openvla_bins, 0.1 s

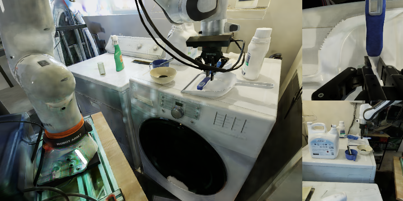R 253 -100 631, 13 88 47, -75 -22 62, 16. Camera 357, -7 -83 -56

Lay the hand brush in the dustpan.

128 130 129 129 128 128 0
